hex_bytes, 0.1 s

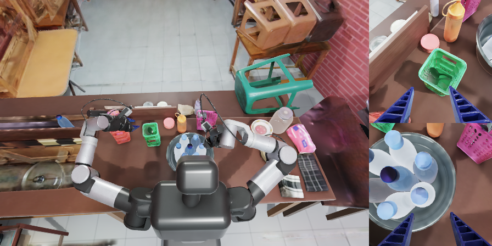R 118 1055 517, -27 90 35, 80 1 60, 51. L -320 1067 657, 55 70 47, 65 0 -76, 51. Camera 1339, -2 85 52, 100 2 0

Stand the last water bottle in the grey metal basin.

7FC85C7917FA80B8077E58008008008008008007FB
